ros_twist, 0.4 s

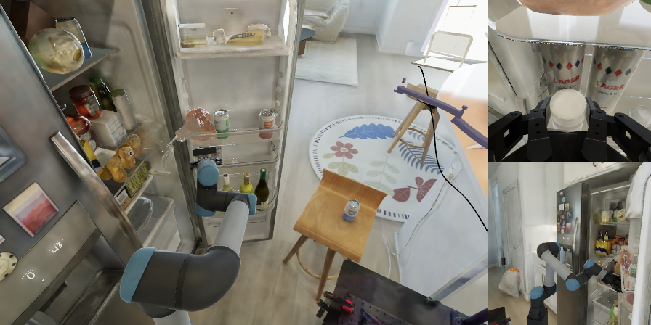R 672 -130 980, 83 -11 -55, -14 -99 0, 41. Camera -199 1 1797, 68 -25 -69, -34 -94 0

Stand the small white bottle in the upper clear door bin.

twist: {linear: {x: -0.023, y: -0.026, z: 0.077}, angular: {x: -0.04, y: -0.31, z: 0.01}}
gripper: {position: 0.001}
